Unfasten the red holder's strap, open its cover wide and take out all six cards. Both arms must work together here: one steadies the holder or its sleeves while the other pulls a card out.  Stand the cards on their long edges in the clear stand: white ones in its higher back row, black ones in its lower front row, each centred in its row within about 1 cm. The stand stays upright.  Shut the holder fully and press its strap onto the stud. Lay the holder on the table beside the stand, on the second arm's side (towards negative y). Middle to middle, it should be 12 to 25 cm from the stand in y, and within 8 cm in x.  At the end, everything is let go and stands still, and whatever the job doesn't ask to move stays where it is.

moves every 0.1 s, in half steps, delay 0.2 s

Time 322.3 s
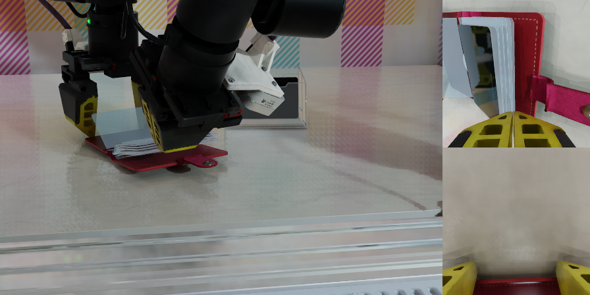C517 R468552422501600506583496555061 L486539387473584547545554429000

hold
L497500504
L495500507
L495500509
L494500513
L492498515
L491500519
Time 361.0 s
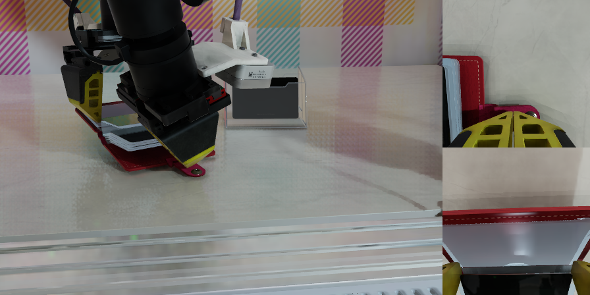C517 R475545413507600497582496556084 L491544388524592532553516417000

R472524555515504508500 L480542481490500511500
R472524557515504508500 L480542481488500510500
R474526553515504508500 L481542479488502510500
R481530550513504506500 L483540477487502508500
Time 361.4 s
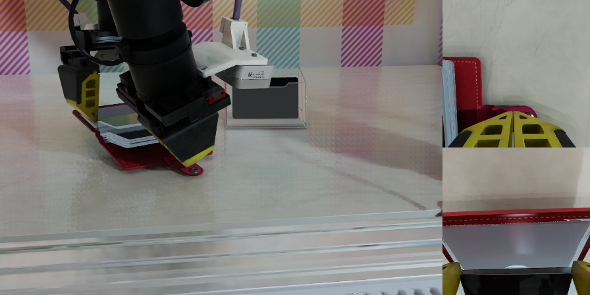C517 R472544415505600498582497557084 L491544388523591534553517417000

R483532550514504504500 L483538477487502508500
R478532555516504504500 L483538477487502508500
R478530555518506504500 L483538475487502508500
R483528552516506504500 L483538475487502508500
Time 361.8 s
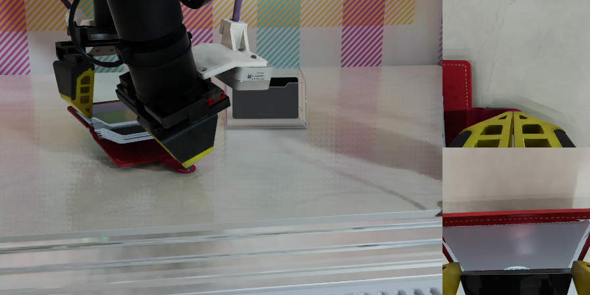C517 R471544416504600499582498557084 L491544389523591534553518417000

R492530543514506502500 L483536477487502508500
R499536534510506497500 L485534480489502509500
R504538529507504495500 L485532480489502509500
R511538520503504490500 L485532480489502509500
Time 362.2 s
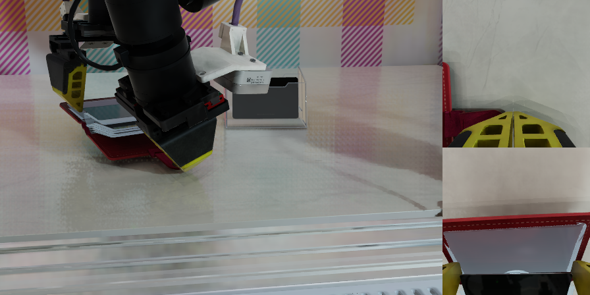C517 R467543421497600504582500557084 L491545388523592533553517417000

R514538512501504490500 L485532480489502509500
R514534504499502490500 L485532480489502509500
R514526502499502492500 L485532480489502509500
R514522500499502492500 L485532480489502509500
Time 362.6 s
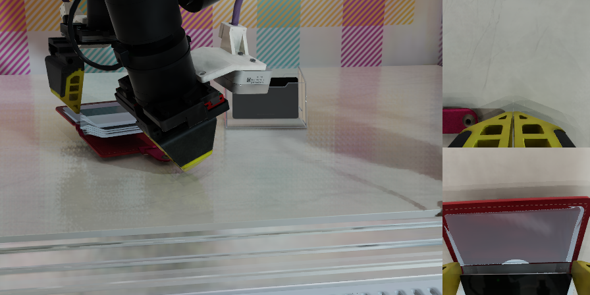C517 R466545423497600507583499556084 L491545388523592533553517417000

R512516498499500494500 L485532480489502509500
R512514498499500494500 L485532480489502509500
R510510497 L485532480489502509500
R505504497 L485532480489502509500
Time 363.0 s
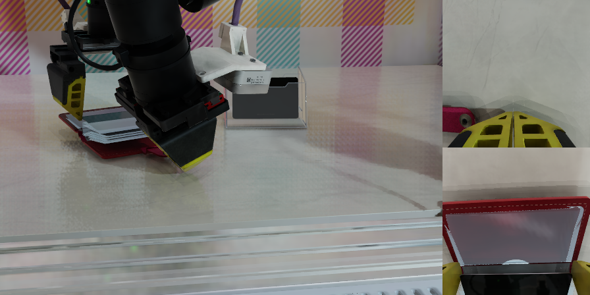C517 R467547424499600508583497555084 L491545388523592533553517417000

R503500494 L485532480489502509500
R503500494 L485532480489502509500
R503500494 L485532480489502509500
R503500494 L485532480489502509500
R503500496 L485532480489502509500
R503500496 L485532480489502509500
R503500496 L485532480489502509500
R503500496 L485532480489502509500
R503500496 L485532480489502509500
R503500496 L485532480489502509500
R503500496 L485532480489502509500
L485532480489502509500
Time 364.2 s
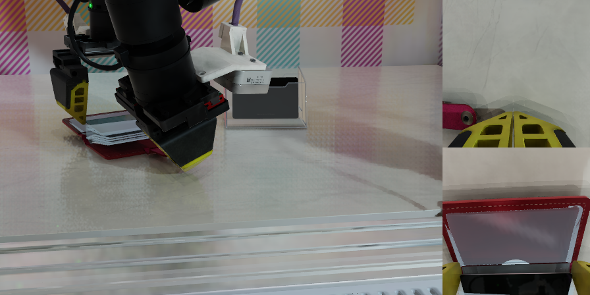C517 R468548424500600507584496555084 L491545388523592533553517417000

L485532480489502509500
L485532480489502509500
L485532480489502509500
L493514491491502505500
L502496500494504501500
L504468501499504504514
L506442499505504507510
L499444496506492499527
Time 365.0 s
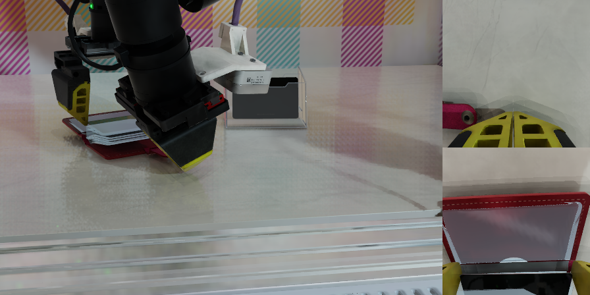C517 R469548424501600507584495555084 L490545388522592532553516417003

L491454493508478487519
L477472489506466483510
L468490485505460480500
L473494488505456477500
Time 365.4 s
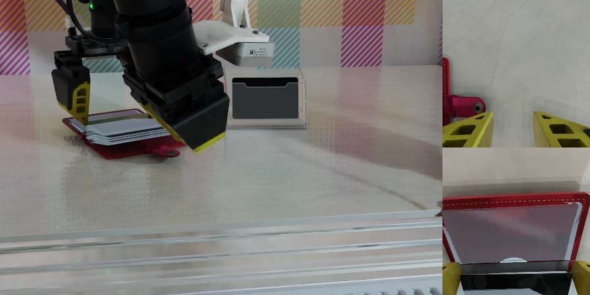C517 R469548424501600507584495555084 L491538387524591534556516419030

L483488494510456471500
L488482498513454467500
L490480501513454467500
L488480502513452467500
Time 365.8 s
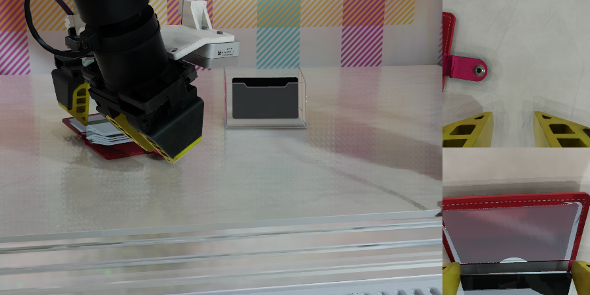C517 R469548424501600507584495555084 L485540382525589539572509432030

L488480502513452467500
L492482511514448474510
L499482520513446482510
L504484529514444488506
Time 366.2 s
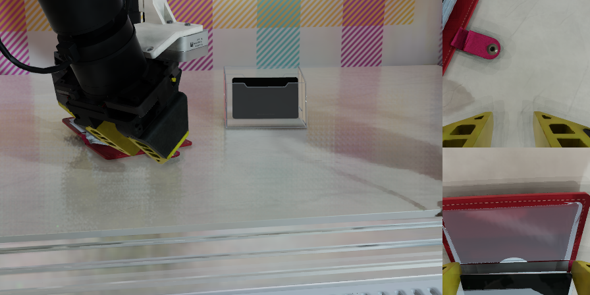C517 R469548424501600507584495555084 L482539379527585546585501448034

L504488531513442494500
L505488533515442496500
L500488530514442498500
L492490527512442502500
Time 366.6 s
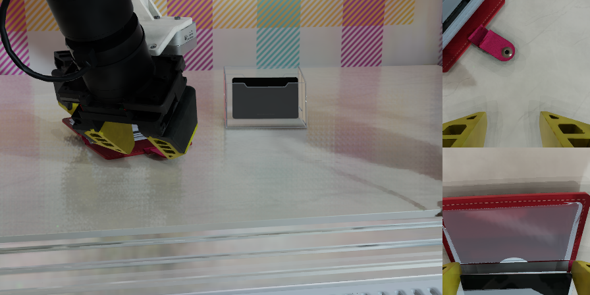C517 R469548424501600507584495555084 L484539381519582554595498469040

L486492524512442504500
L485494524511442506500
L483496522511442506500
L481496520511444508500
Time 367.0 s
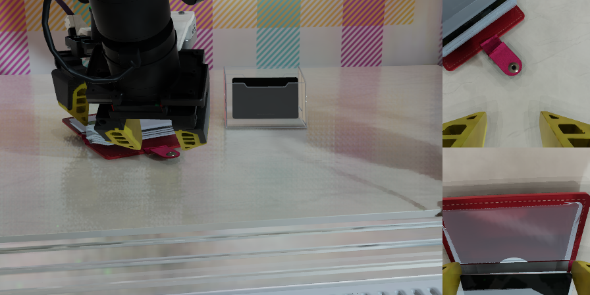C517 R469548424501600507584495555084 L486538384507580560600496494040

L479496517513444508500
L478494515513446510500
L476494515512446512500
L479496523509448511500
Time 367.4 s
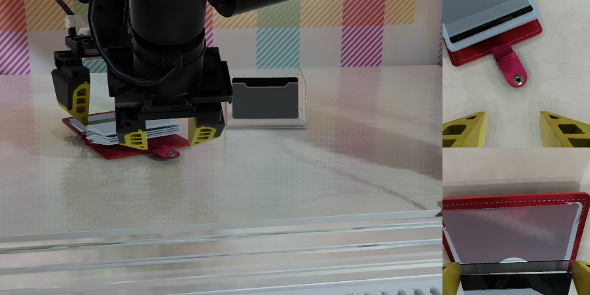C517 R469548424501600507584495555084 L488539386492579561598495519040

L482496530505452511500
L476496527504464513500
L469496518504476515500
L467498505502486516500
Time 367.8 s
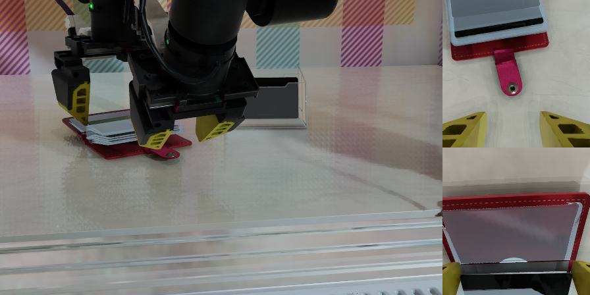C517 R469548424501600507584495555084 L491539390481579558591493540040

L471498502502492516500
L475498505502494516500
L477498505504494515500
L479498505504496513500
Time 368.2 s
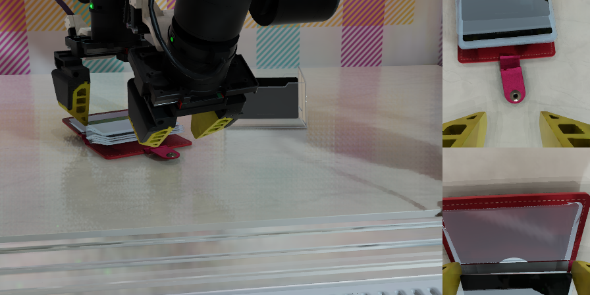C517 R469548424501600507584495555084 L489539390477579557590494544040

L483498506503498510500
L491496505501500506500
L495498503
hold
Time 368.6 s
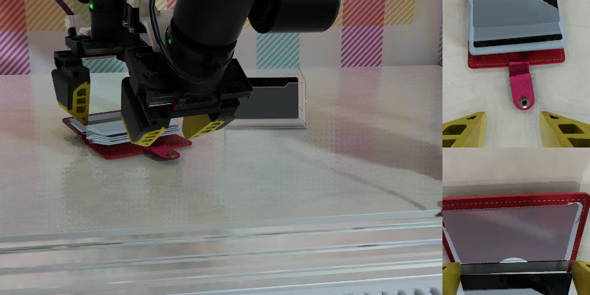C517 R469548424501600507584495555084 L487539390472577557589498545040

hold
hold
L503506505506500503500
L505512511511498506500
L503516521515494508500
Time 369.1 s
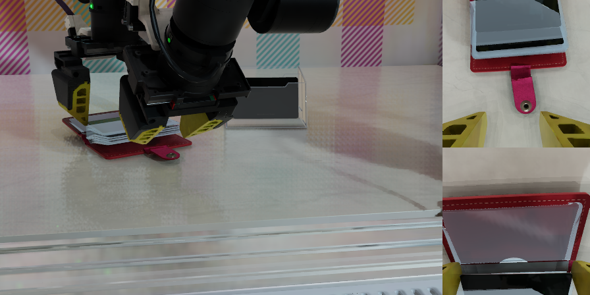C517 R469548424501600507584495555084 L486539391471576558589499546040

L504516527517490506500
L506512531516490502500
L504510529510494497500
L501506524506496497500
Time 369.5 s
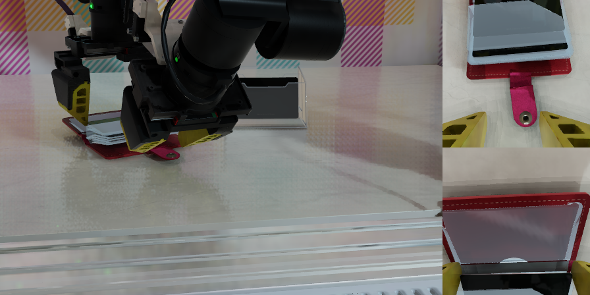C517 R469548424501600507584495555084 L486542393465571561588502548040

L503508521507498495500
L508514515505500495500
L509516511505502495500
L509518509
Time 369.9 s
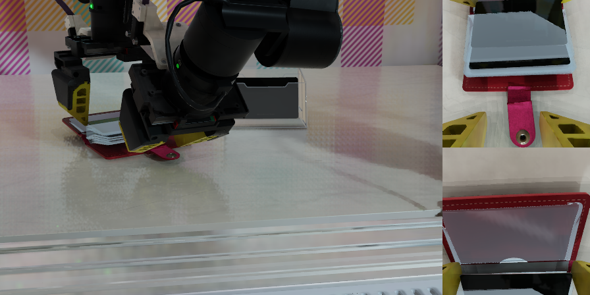C517 R469548424501600507584495555084 L485543396463569562586501550040

L507518507
L503520505
L502520502
L500516502
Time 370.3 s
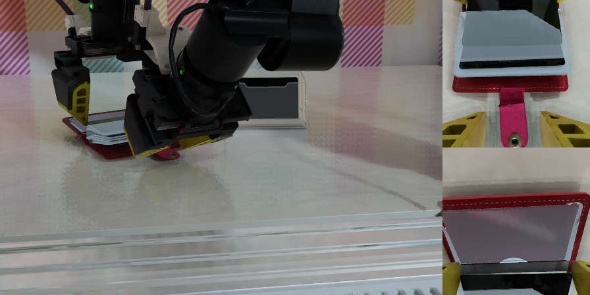C517 R469548424501600507584495555084 L486544397464569562586499551040

L498514500
L498514500
L496514499
L496514499
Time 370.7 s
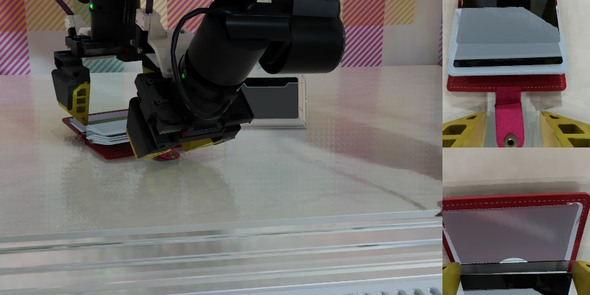C517 R469548424501600507584495555084 L487545397464569563586498551040

L496510499
L500506500
L500506498
L500506498
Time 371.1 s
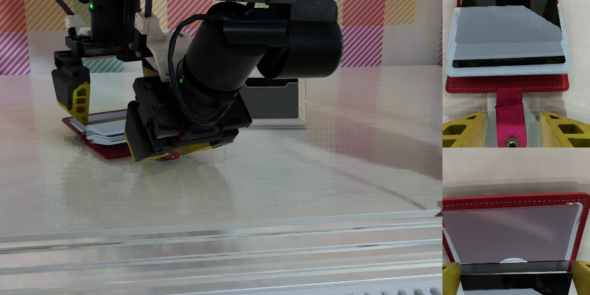C517 R469548424501600507584495555084 L486545397465569564587498550040

L501506496
L499506496
L499506496
L499506496
L499504496496500499460
L497502494496500499460
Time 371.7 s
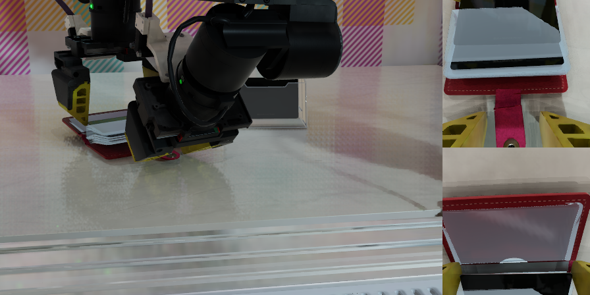C517 R469548424501600507584495555084 L486546398465568564587498549040

L499502494496500499480
L499502494496500499481
L499502494496500499481
L499502494496500499481
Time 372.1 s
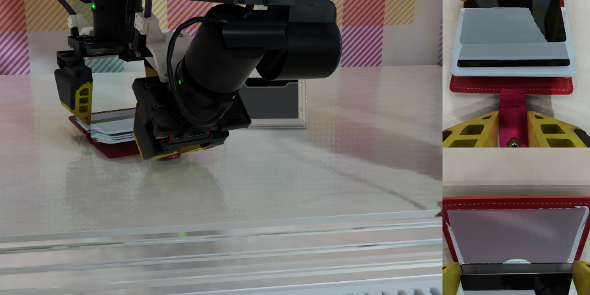C517 R469548425502600508584495554084 L486546398465568564587498549020

L499502494
L499502494
L499502494
L499502494
L501498490
R500502498 L504496486
L507496481
R500504498 L512496475
R503506496 L512496469
R503506496 L517496468
R502506498 L519496468
R504506501 L521496469
R504506501 L523496469
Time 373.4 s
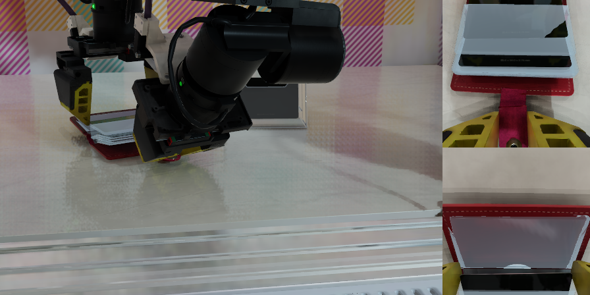C517 R469548424501600507584496554084 L486546396464567565587498550020

R504506501 L525496469494500497490
R504502503 L522496473494500497490
R501500504 L519496476494500497490
R501500504 L519496476494502497490
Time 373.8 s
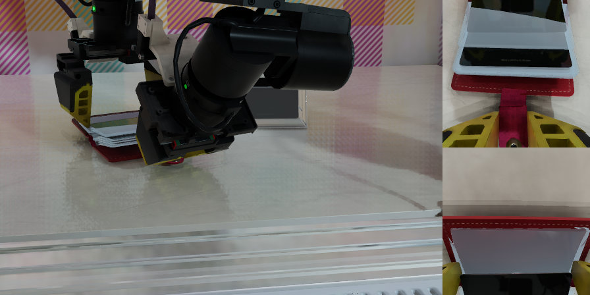C517 R469548424501600506584496554084 L487546394463567564586498551020

R502500502 L519496476494502497490
L519496476494502497490
L519496476492502499490
L519496476492502499490
L517496480494504497490
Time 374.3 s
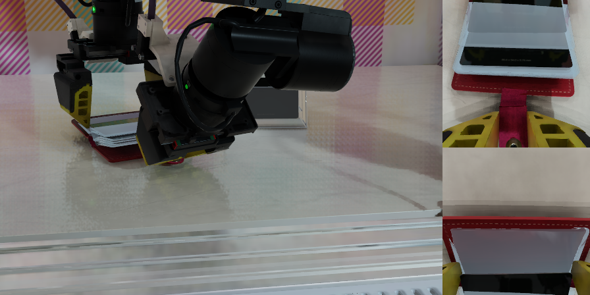C517 R469549424501600506584496554084 L487546394463567564586498551020

R501498504 L514496484494504497490
R499496506 L512496488494504497490
R499496506 L512496488494504497490
R499496506 L512496488494504497490
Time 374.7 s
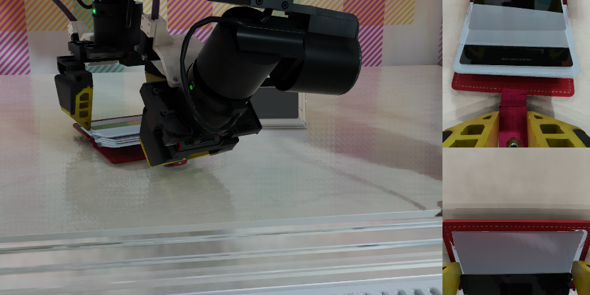C517 R470549423502600505584496555084 L488546393463567564586498552020

R499492506 L512496488494504497490
R499486506 L512494490494504497490
R499486508 L515494482494504497490
R497486510 L519492476494504497490
R494484513506500503500 L522492471
R492484515507500505500 L522492473
R490486515507500505500 L517494482
R490486515507502505500 L514494488
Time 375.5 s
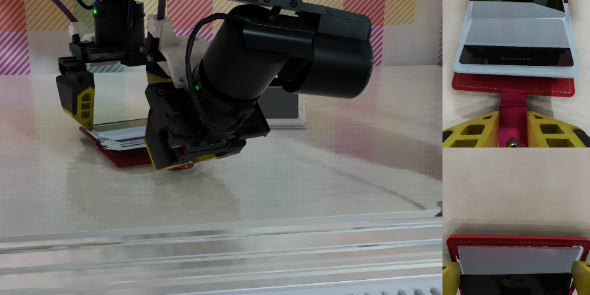C517 R470549423503600505583495555084 L490545389464569563587499550019

R490486515505502505500 L511494491
R490486513505502505500 L511494491
R492486511503502505500 L509494495
R495486507 L509494495
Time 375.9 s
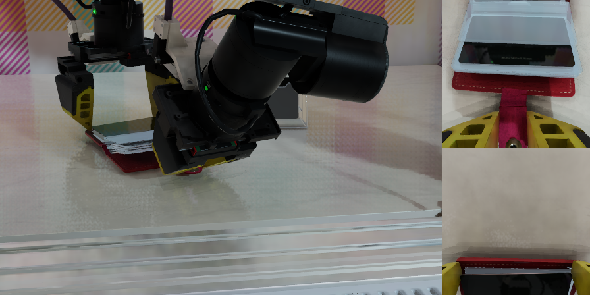C517 R469549424502600507583495555084 L492545386465570562587499550019

R497486506 L506494497
R499486504 L506494497
R499486504 L504494501
R502490502 L499494506
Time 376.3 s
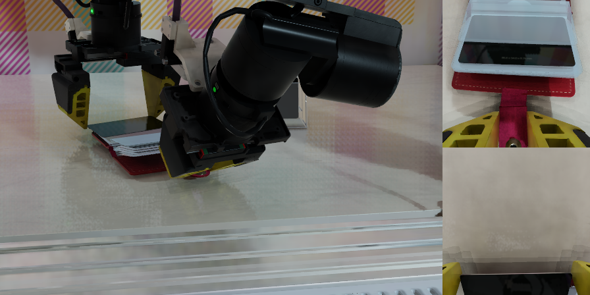C517 R468548425499600509583496555084 L494545383466571562587500549019

R506498497 L497494510504496501490
R511506493497500494500 L497494510
R513512494497500494500 L497494510
R511512495 L497494510
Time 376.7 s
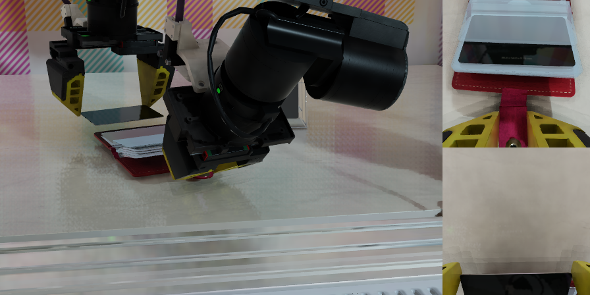C517 R466546426497599510583497555084 L495545382466571562587500549019

R506512497 L497494510
R506512497 L497494510
R505512497 L497494510
R506512497 L497494510
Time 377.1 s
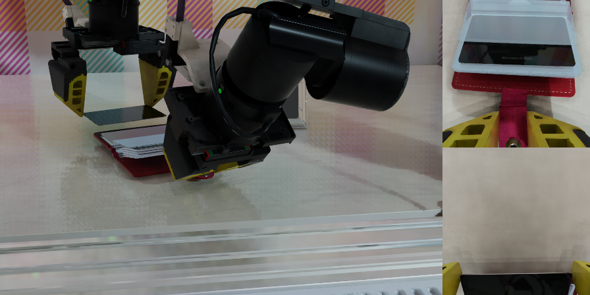C517 R467546426498600510583497555084 L495545382465571562587499549019

R505508497 L497494508
R502506498 L497494506
R496498501 L497496506
R495496503 L497496506
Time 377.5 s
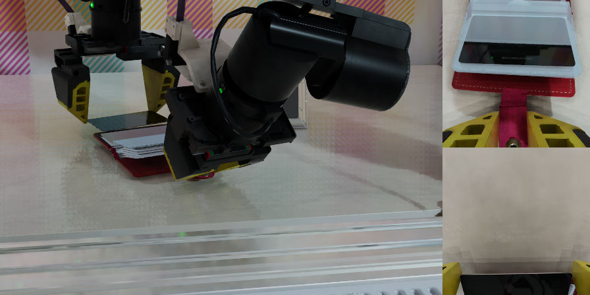C517 R468548425500600508583495555084 L495545382465571562587499550019

R495496503 L497496506
R495496503 L497496506
R494496503 L497496506
R494496503 L497496506
R495496503 L497496504
R495496503
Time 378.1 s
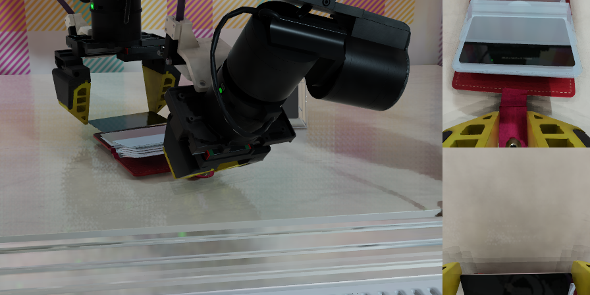C517 R468548425500600508583495555084 L495545383465570562587499550019

R495496503
R495496503
R495496503
R496496501
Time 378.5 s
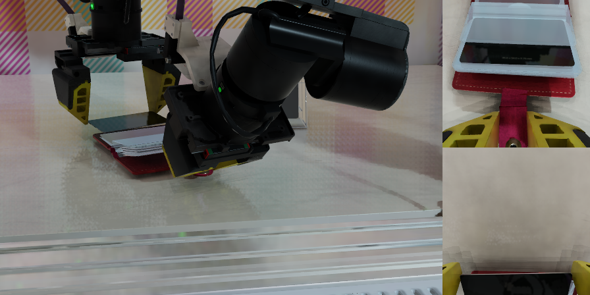C517 R468548425500600508583495555084 L495545383465569563587499550019

R496496501
R496496501 L500502500500500500522
R498496502 L500506500500500500522
L500506500500500500518
L500506498
L497478495
L493450493
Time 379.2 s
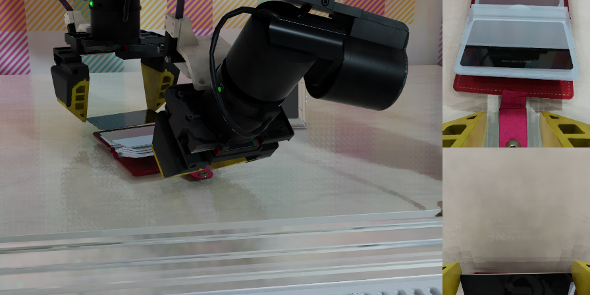C517 R468547425499600509583496555084 L494545383465569563587499550040

L487450490496514499510
L491454493495528493510
L489466492495540493506
L495482493493546493500
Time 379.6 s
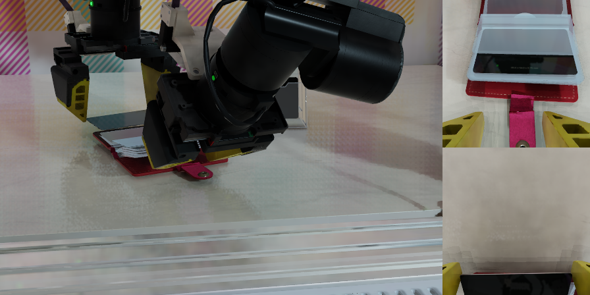C517 R468547425499600509583496555084 L491540383465569563588502547049

R510486503505500505500 L506490497493550491500
R522470505511500508500 L514490498494552487500
R532438504522504513500 L518490499494552485500
R523384511535508525500 L522490499492550483500
